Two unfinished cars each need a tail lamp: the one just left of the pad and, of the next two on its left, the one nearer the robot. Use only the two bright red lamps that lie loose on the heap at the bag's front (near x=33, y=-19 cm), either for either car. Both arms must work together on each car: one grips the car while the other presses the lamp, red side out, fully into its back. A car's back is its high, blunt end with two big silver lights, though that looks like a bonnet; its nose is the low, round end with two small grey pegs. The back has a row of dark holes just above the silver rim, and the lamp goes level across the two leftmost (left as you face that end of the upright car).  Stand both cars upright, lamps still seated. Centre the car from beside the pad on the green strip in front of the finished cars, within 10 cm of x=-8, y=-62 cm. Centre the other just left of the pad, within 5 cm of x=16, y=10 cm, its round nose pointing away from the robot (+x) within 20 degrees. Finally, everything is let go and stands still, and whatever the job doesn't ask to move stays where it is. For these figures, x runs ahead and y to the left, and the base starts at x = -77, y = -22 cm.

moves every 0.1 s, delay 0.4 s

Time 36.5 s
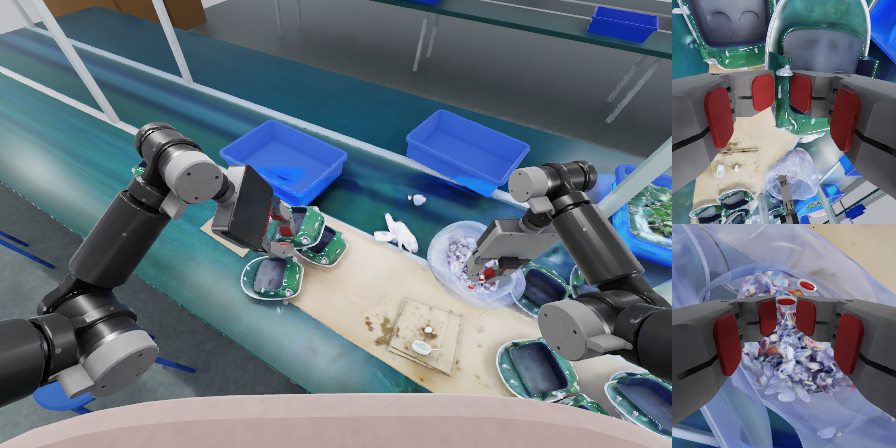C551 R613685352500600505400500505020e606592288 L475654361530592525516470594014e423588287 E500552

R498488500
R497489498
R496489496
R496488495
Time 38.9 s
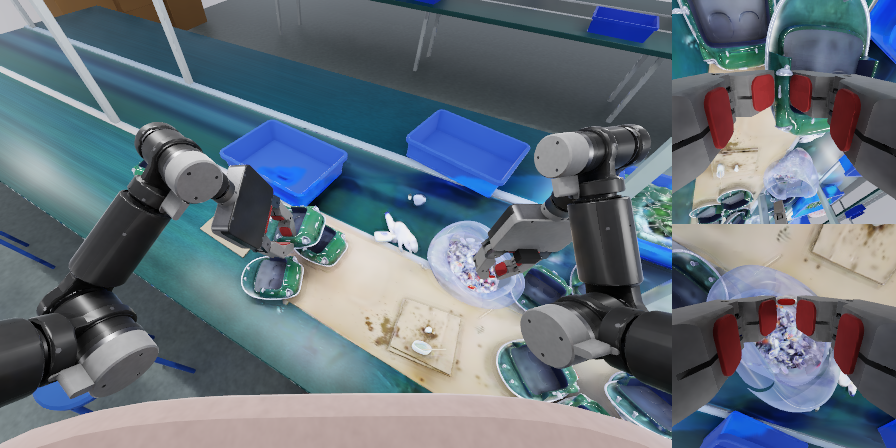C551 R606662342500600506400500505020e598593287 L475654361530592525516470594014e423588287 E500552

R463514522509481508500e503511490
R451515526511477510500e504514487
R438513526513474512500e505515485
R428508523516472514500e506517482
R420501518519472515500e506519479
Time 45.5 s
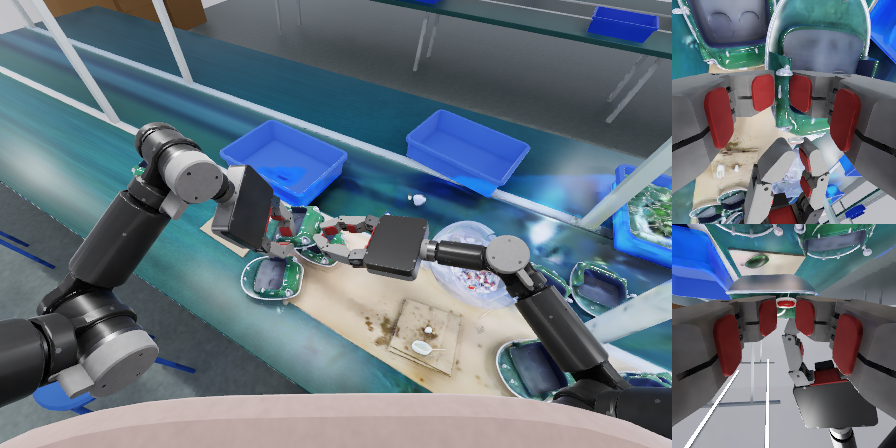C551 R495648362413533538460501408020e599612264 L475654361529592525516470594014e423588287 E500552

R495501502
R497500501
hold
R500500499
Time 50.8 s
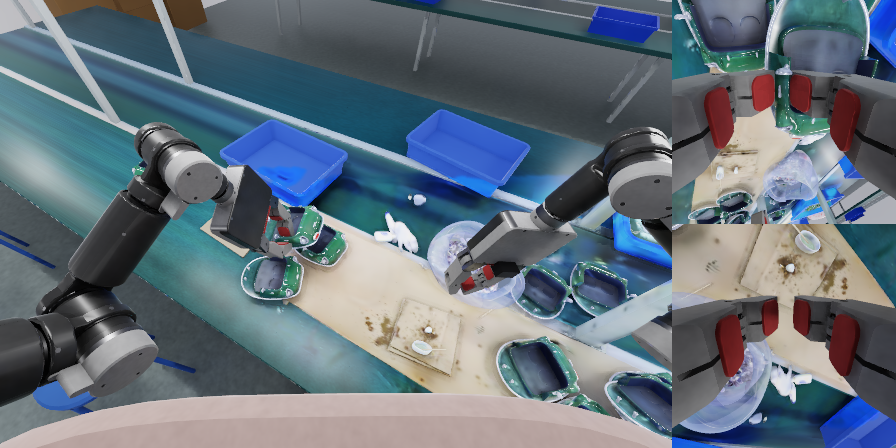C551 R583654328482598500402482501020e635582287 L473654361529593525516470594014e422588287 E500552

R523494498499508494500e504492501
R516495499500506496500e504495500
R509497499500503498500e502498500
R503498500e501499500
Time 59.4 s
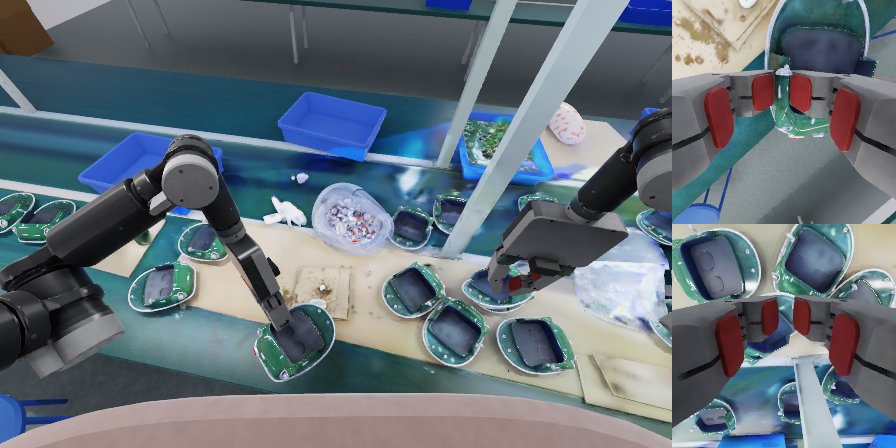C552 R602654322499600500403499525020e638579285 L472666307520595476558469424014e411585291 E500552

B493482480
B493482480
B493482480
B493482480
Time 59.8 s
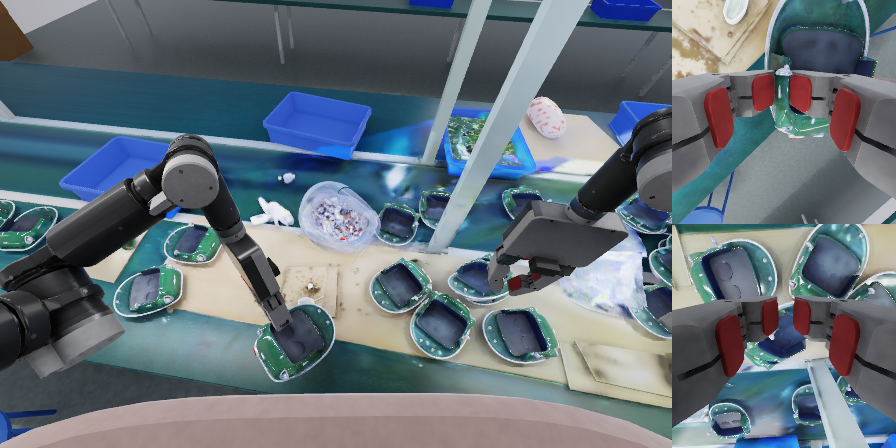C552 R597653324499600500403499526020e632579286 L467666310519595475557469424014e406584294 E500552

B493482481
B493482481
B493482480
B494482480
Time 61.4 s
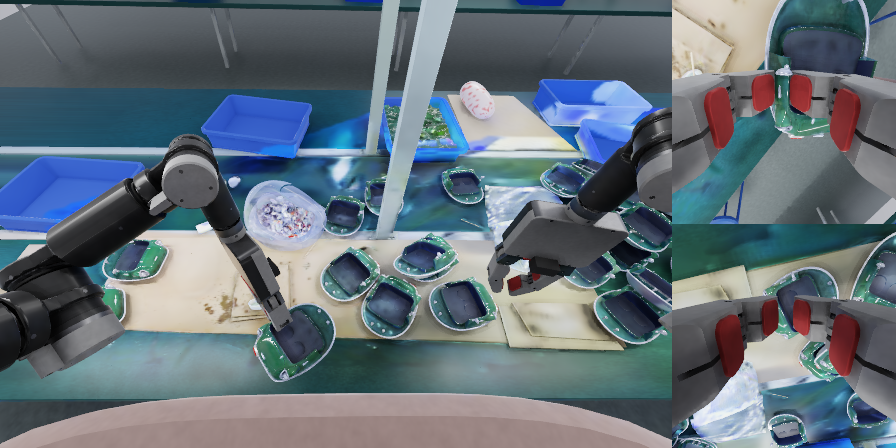C552 R601653324499600500403499525020e637579285 L471666309519595475557469424014e411584293 E500552

B497481480
B497481480
B497481480
B497481480
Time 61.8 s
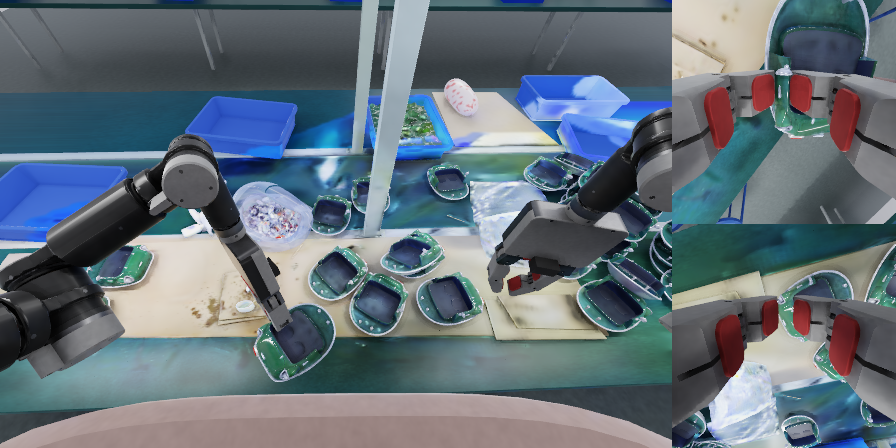C552 R602655323499600500403499525020e638581285 L472668308519595475557469424014e411586292 E500552

B497481481
B497481481
B497482480
B497482480
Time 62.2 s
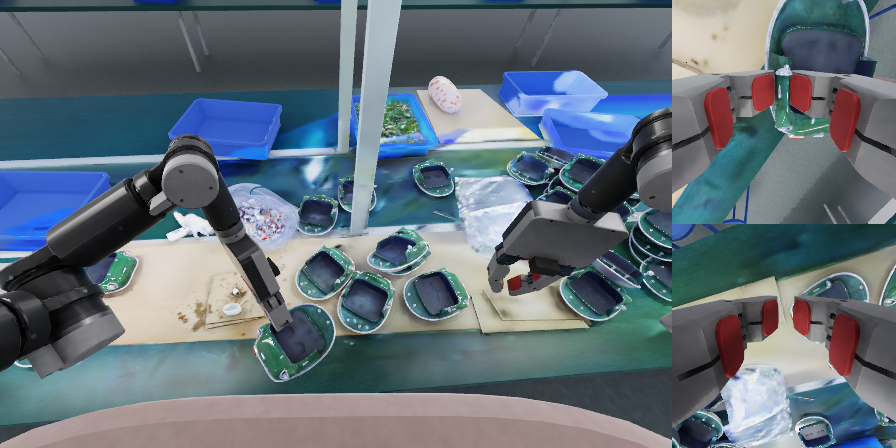C553 R600655324499600500403499524020e636581287 L470668307520595476558469425014e410587291 E500552

B497482480
B497481480
B497481480
B497481480
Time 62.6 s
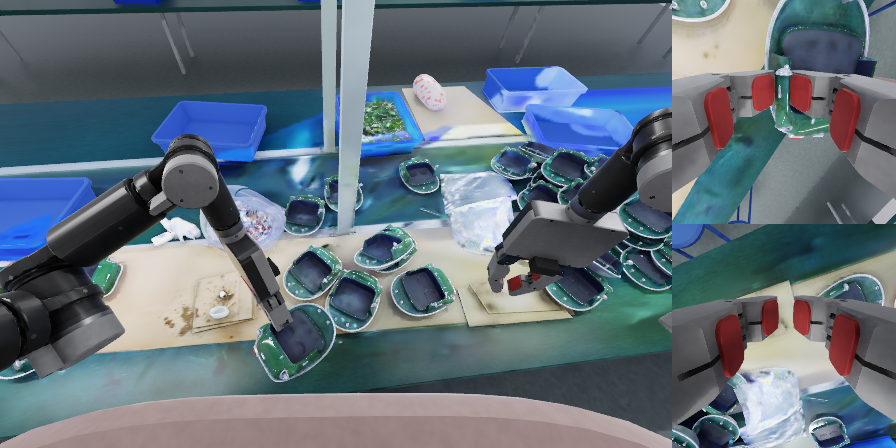C552 R602654323499600500403499526020e637580285 L472667309519595475557469424014e411585294 E500552

B498481480
B500481480
B501481481
B501481481
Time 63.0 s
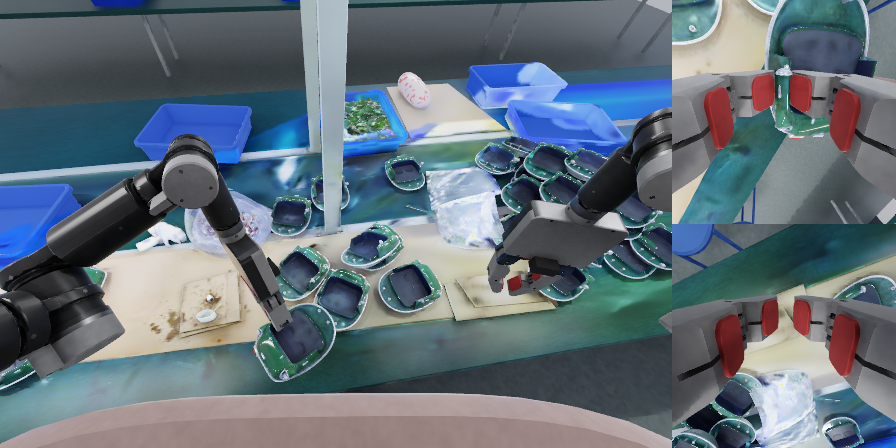C552 R598650327499600500403499526020e633576289 L468662312519595475557469424014e407581297 E500552

B501481480
B501481480
B501481480
B502481480
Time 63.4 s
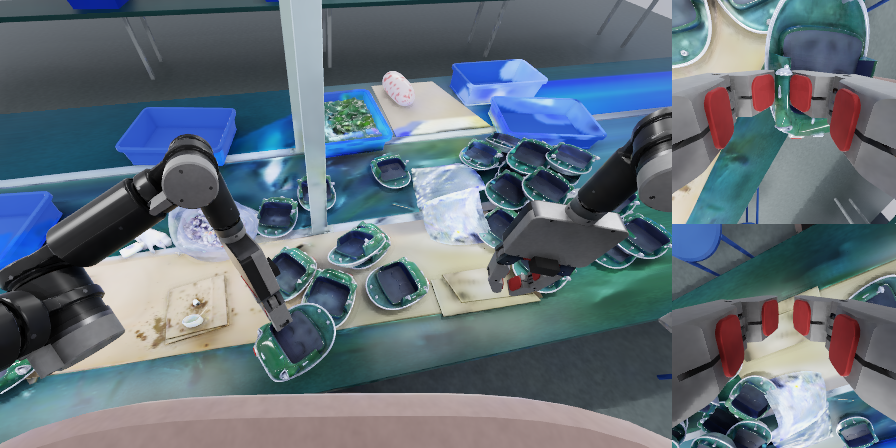C552 R602656323499600500403499526020e638582284 L472669308519595475557469424014e411587293 E500552

B502481480
B502481480
B501481480
B501481481
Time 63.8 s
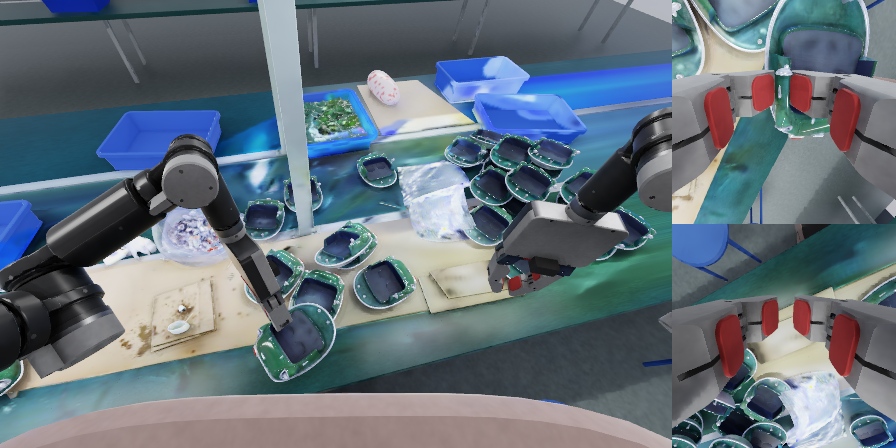C552 R601655323499600500403499526020e637581285 L471668309519595475557469424014e410586293 E500552

B501481480
B501482480
B501482480
B501482480
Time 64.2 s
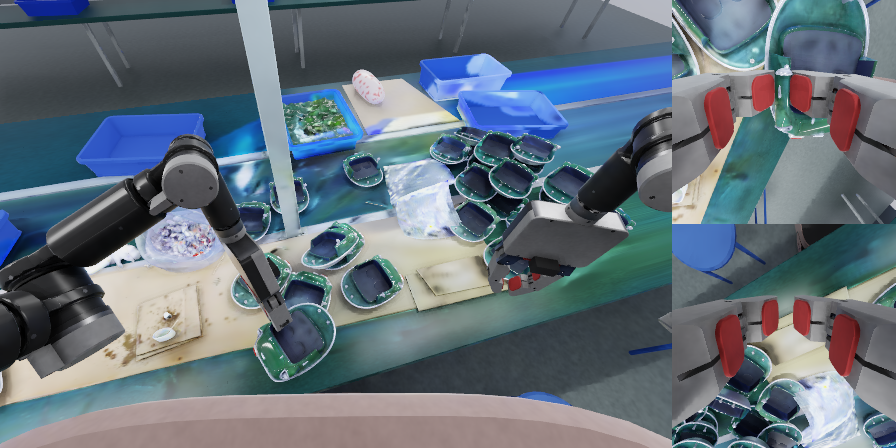C552 R602654323499600500404499526020e638580285 L472667309519595475557469424014e411585294 E500552

B502481480
B502481480
B502481481
B501481481
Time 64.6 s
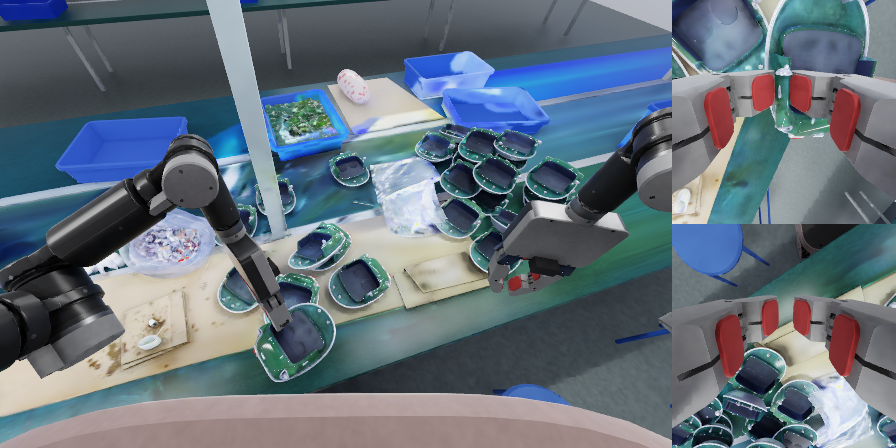C553 R603655321499600500403499525020e639581283 L473668306519595475557469424014e412586290 E500552

B501481480
B501481480
B502481480
B502481480
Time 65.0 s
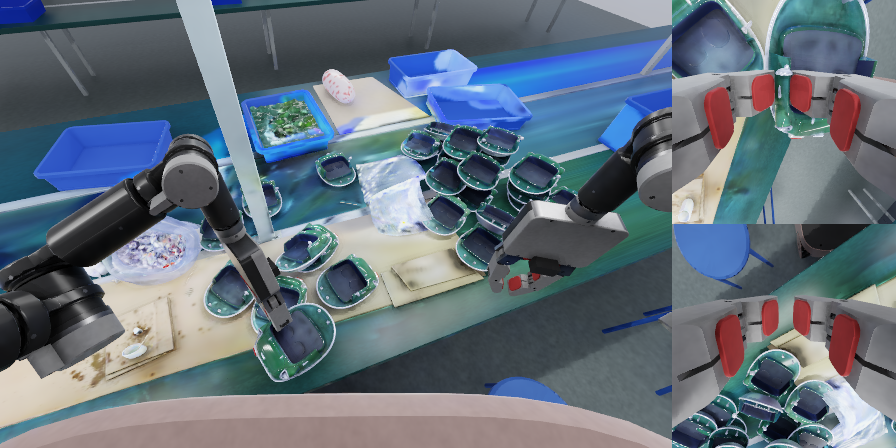C552 R604653322499600500403499525020e640579284 L474666306520595476558469424014e413584291 E500552

B502481480
B501486486
B500491491
hold
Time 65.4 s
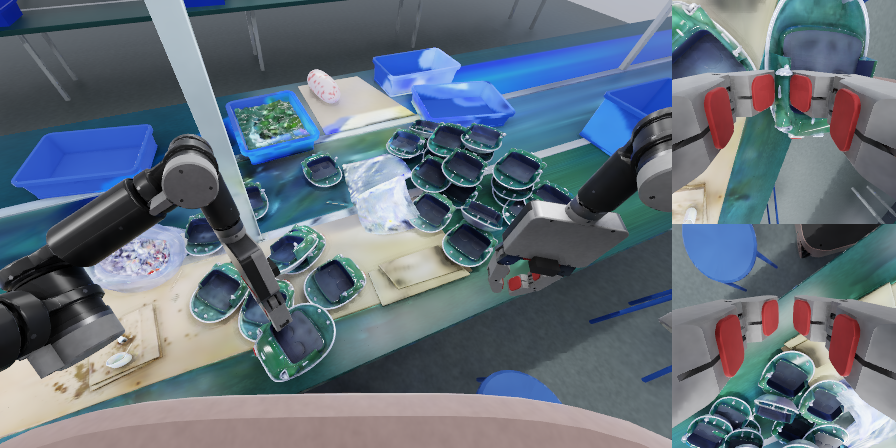C553 R602657321499600500404499527020e637583282 L471669308519595475556469423014e410588294 E500552

hold
hold
hold
hold
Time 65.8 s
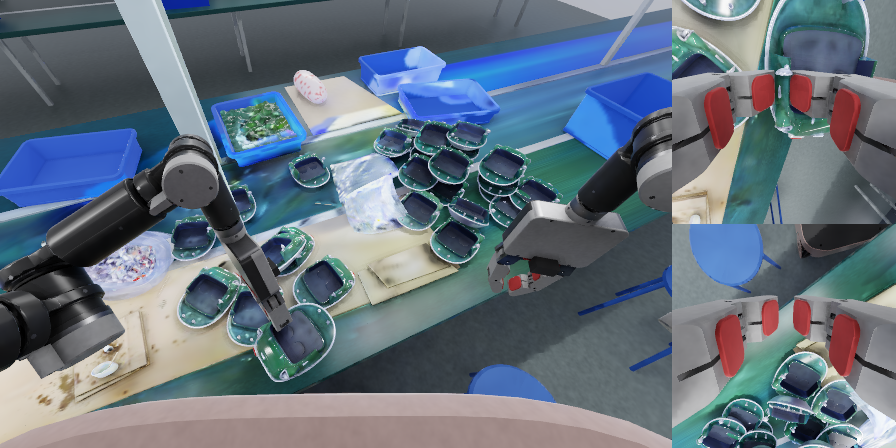C552 R601652325499600500403499525020e637578287 L471665309520595476558469425014e411583292 E500552

L505512500e503505497
L513539499500500499500e511514491
L516559496500501499500e515521486
L510549494500502500500e513516488
L502521497e506507495
L500503499
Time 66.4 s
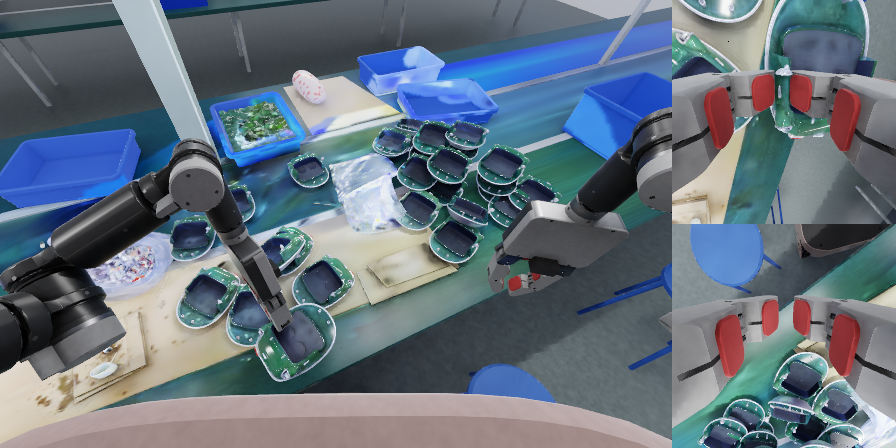C552 R601652325499600500403499524020e637578288 L473672309520595476558469425014e412585291 E500552

hold
hold
hold
L500502500
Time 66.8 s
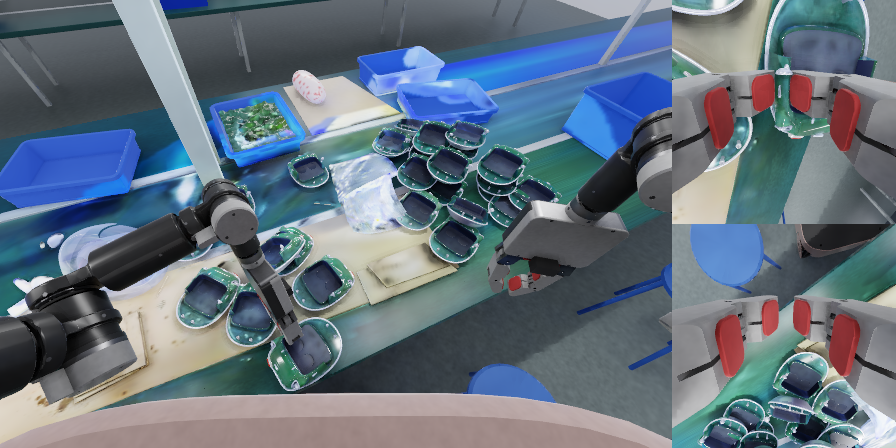C552 R601652325499600500403499524020e637578288 L475685307519595475557469424014e416590288 E500552

L501504499
L501507499500499501500
L501509499
L501509499
L500509500
L500507500
L500505499e503505496
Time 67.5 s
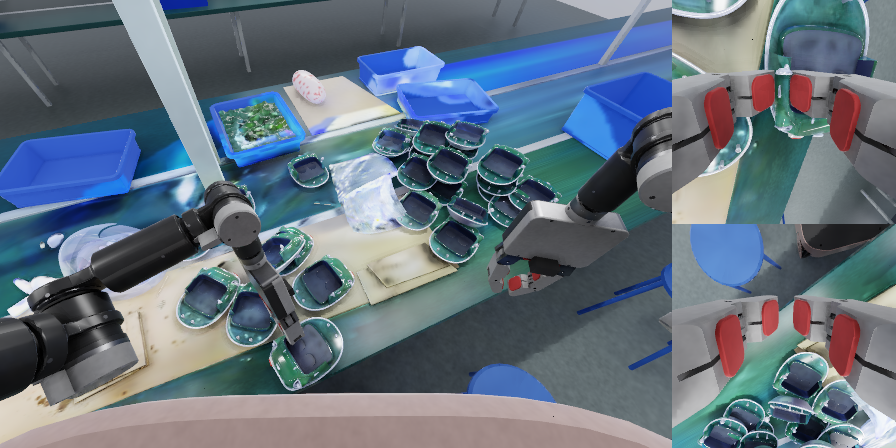C552 R601652325499600500403499524020e637578288 L476687308519595476557469424014e417590287 E500552

L500503500e502505496
L501501499
L500501500
L500501500
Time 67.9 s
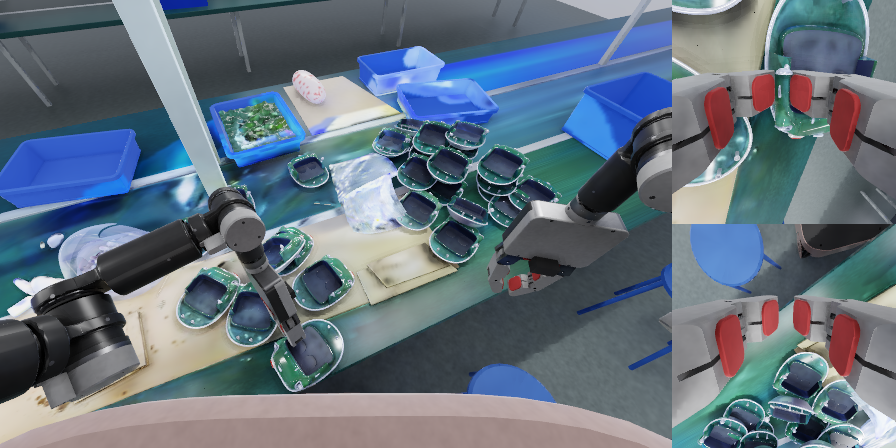C552 R601652325499600500403499524020e637578288 L477690308519595476557469424014e418591287 E500552

hold
L500501500
L500501500501500500516
L500500500500500500516
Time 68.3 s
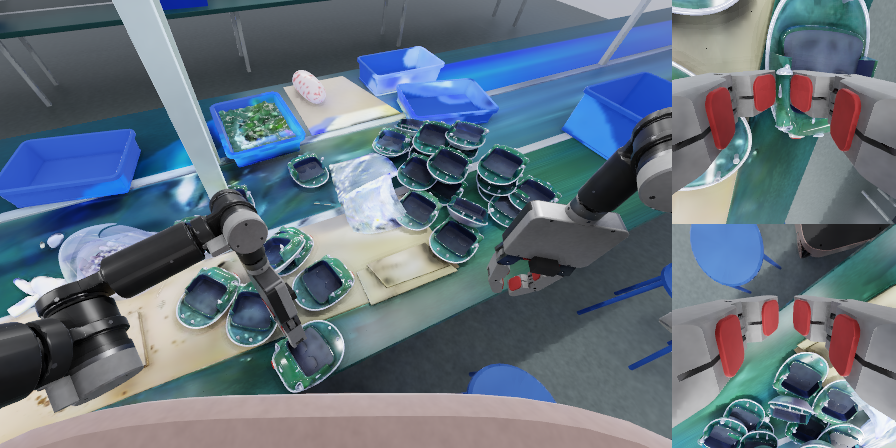C552 R601652325499600500403499524020e637578288 L477691307519595476557469424014e419592286 E500552

L500500500500500500517
L500499500500500500513
L499499500
L500498500
L501493500
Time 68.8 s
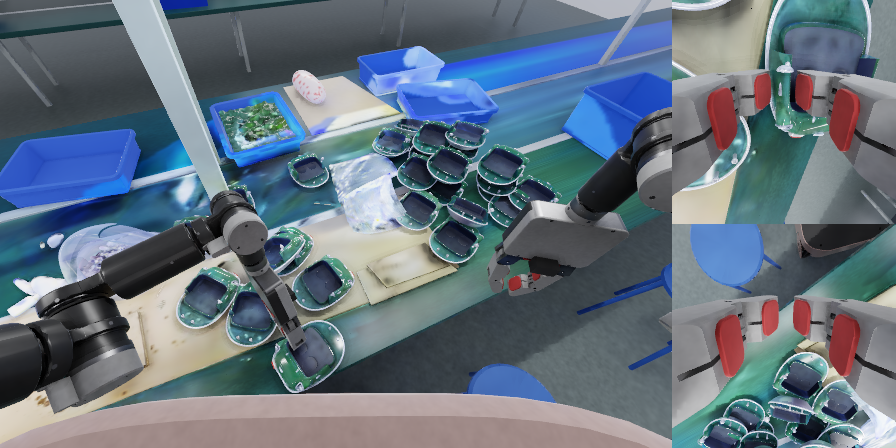C552 R601652325499600500403499524020e637578288 L477691308519595476557469424036e418592286 E500552

L500490500
L500488501
L501486501
L501489501
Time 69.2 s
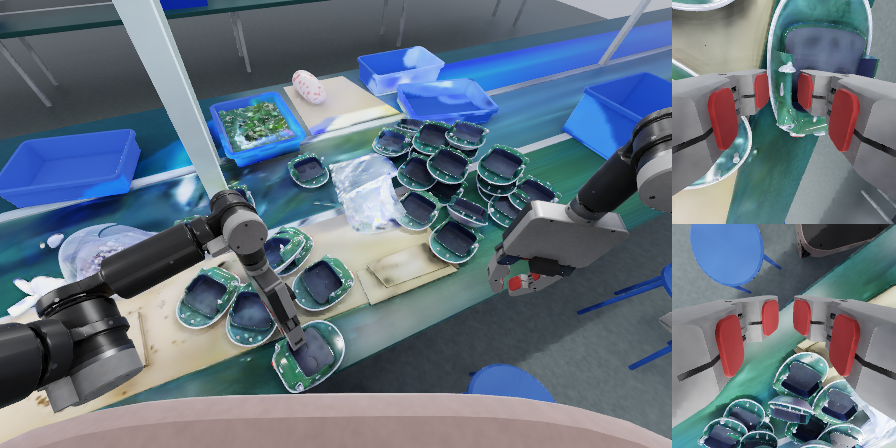C552 R601652325499600500403499524020e637578288 L476690307519595476557469424040e418592286 E500552

L500490500
L500487500
L500488500
L500488501
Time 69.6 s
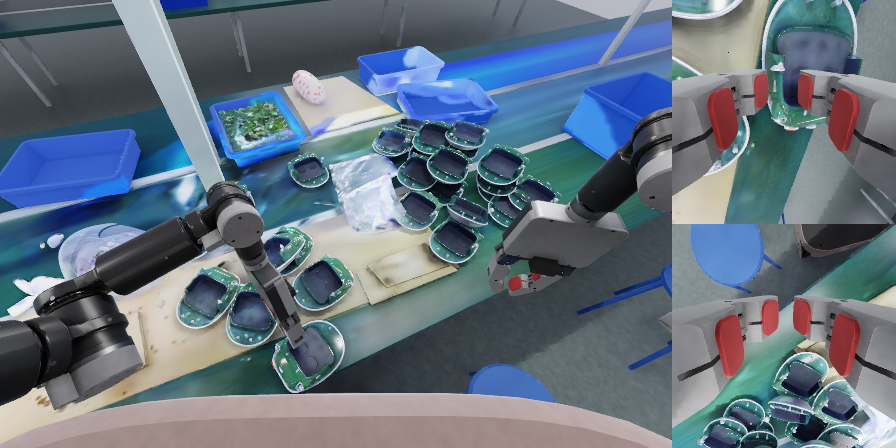C552 R601652325499600500403499524020e637578288 L477685307519595476557469424040e418591287 E500552

L501486501
L500492501
L500495501
L500494500
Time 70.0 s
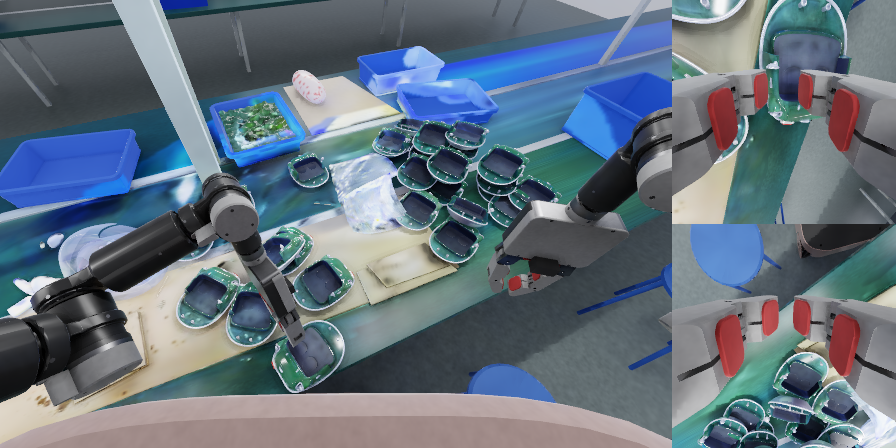C552 R601652325499600500403499524020e637578288 L477680307519595476557469424040e418590288 E500552

L501496500
hold
hold
hold
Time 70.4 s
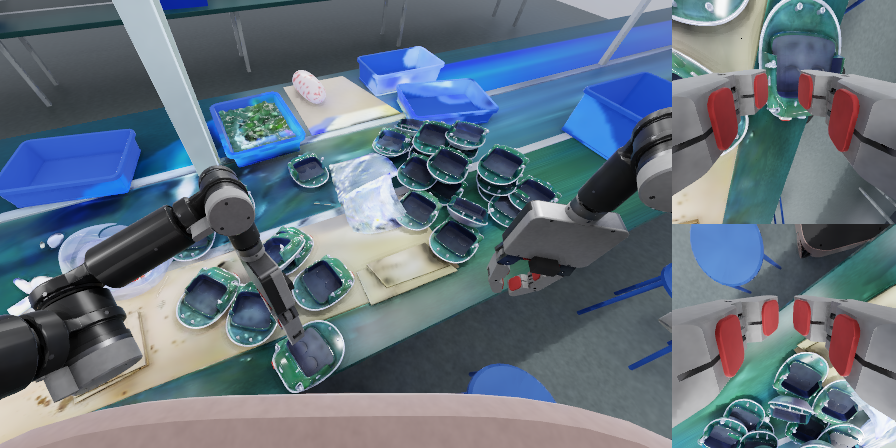C552 R601652325499600500403499524020e637578288 L477677307519595476557469424039e418589288 E500552

hold
hold
hold
hold
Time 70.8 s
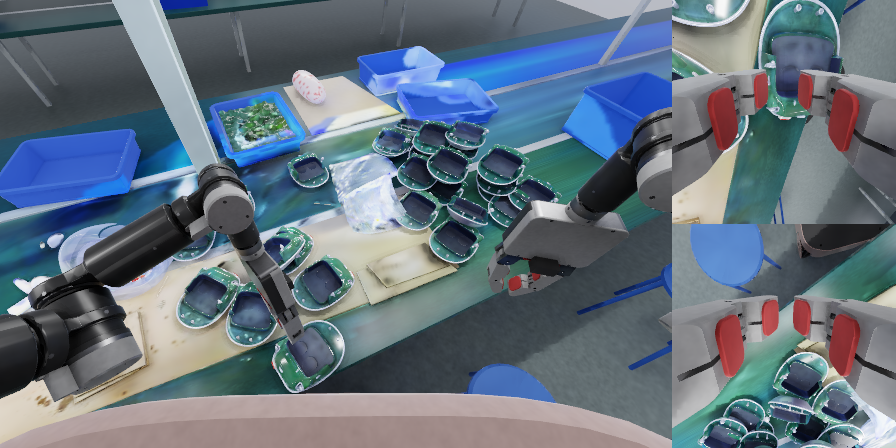C552 R601652325499600500403499524020e637578288 L477677307519595476557469424038e418589288 E500552

hold
hold
hold
hold
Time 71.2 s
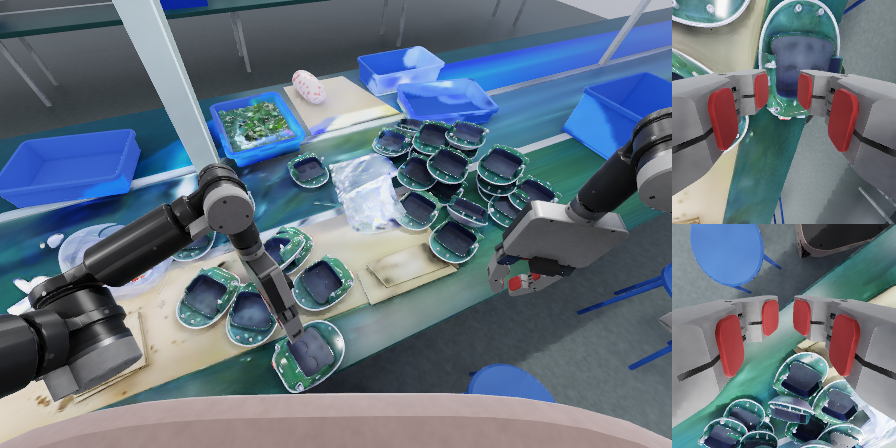C552 R601652325499600500403499524020e637578288 L477677307519595476557469424038e418589288 E500552

hold
hold
hold
hold
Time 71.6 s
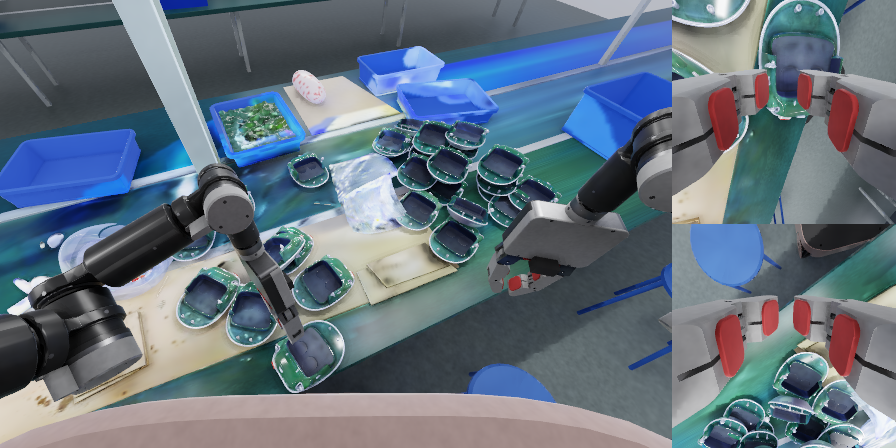C552 R601652325499600500403499524020e637578288 L477677307519595476557469424039e418589288 E500552

hold
hold
hold
hold
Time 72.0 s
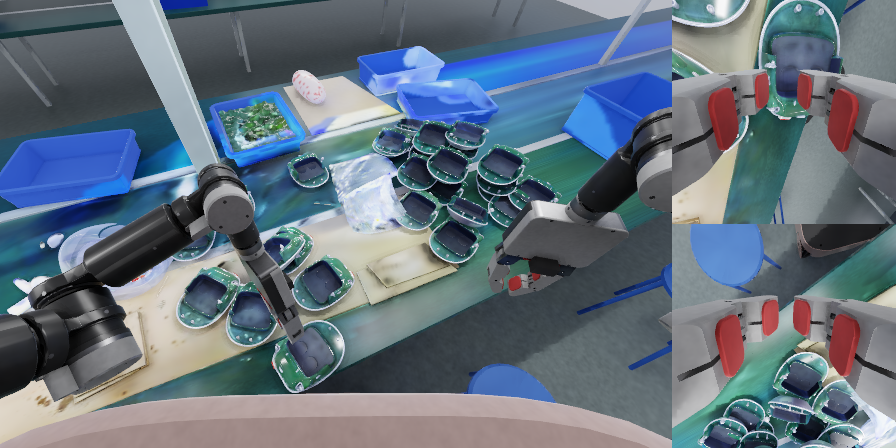C552 R601652325499600500403499524020e637578288 L477677307519595476557469424040e418589288 E500552

hold
hold
hold
hold
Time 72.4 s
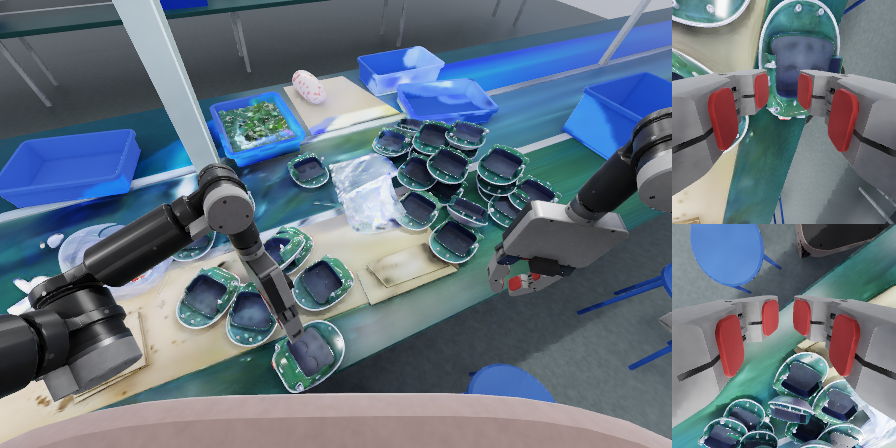C552 R601652325499600500403499524020e637578288 L477677307519595476557469424040e418589288 E500552

hold
hold
hold
hold
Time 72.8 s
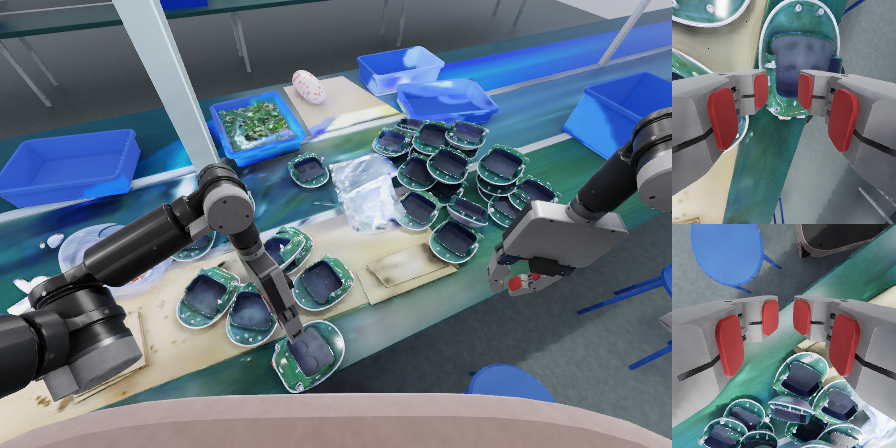C552 R601652325499600500403499524020e637578288 L477677307519595476557469424040e418589288 E500552

hold
hold
hold
hold
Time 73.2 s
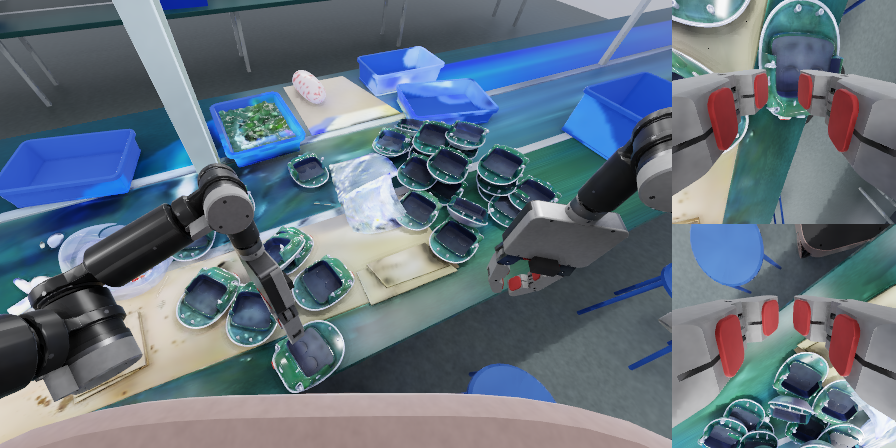C552 R601652325499600500403499524020e637578288 L477677307519595476557469424039e418589288 E500552

hold
hold
hold
hold
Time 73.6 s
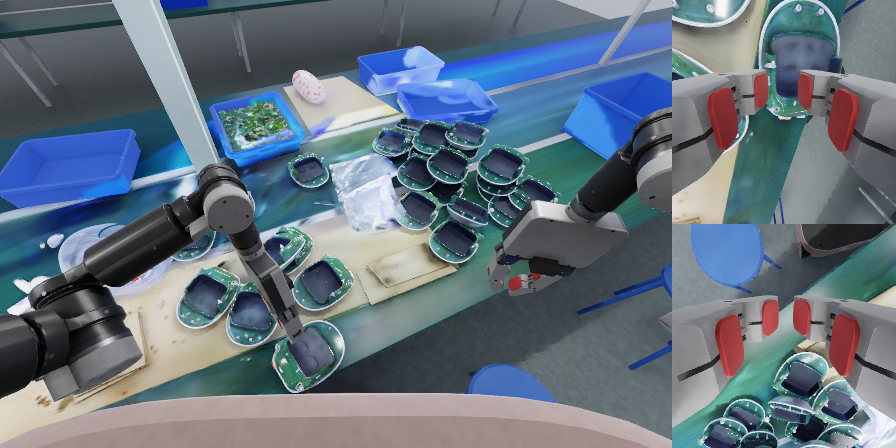C552 R601652325499600500403499524020e637578288 L477677307519595476557469424038e418589288 E500552

hold
hold
hold
hold
